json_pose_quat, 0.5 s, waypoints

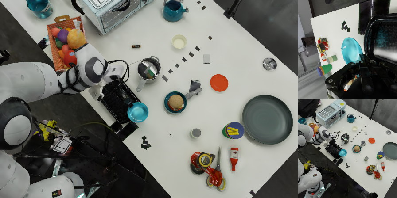R 461 -53 101, -20 -70 -68, 22 65 -73, 5. Camera 306 -243 1179, 20 11 -97, 49 -87 0
{"arm": {"position": [0.461, -0.053, 0.101], "rotation": [0.047, -0.143, -0.906, 0.395], "gripper": 0.005}}

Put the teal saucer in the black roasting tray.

{"arm": {"position": [0.479, 0.014, 0.099], "rotation": [0.072, -0.161, -0.899, 0.402], "gripper": 0.000}}
